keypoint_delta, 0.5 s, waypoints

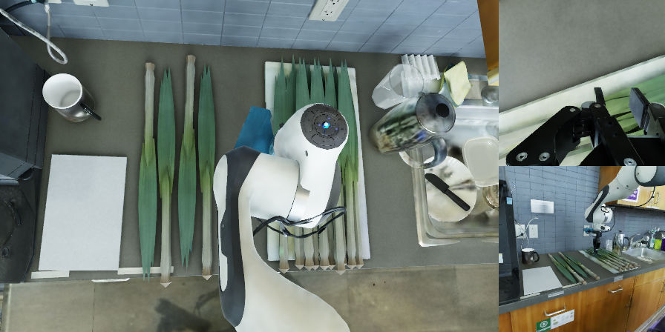R 164 777 140, 0 100 0, 36 0 93, 32. Camera 998, 14 97 18, 99 -14 0

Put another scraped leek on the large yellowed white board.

R451504498536501494465501505
